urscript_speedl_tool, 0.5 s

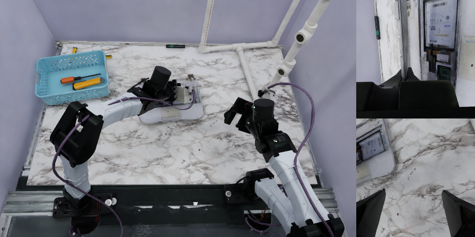R 253 806 455, -9 57 82, 93 34 -13, 88. L -4 834 607, 49 58 65, 7 72 -69, 4. Camera 964, 4 87 48, 100 -4 0

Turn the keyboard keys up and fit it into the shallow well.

speedl(in_tool([0.000, 0.000, 0.000, 0.00, 0.00, 0.00]), a=5) # right
rq_move(0) # right
speedl(in_tool([0.000, 0.001, 0.001, 0.00, 0.00, 0.01]), a=5) # left
rq_move(255) # left
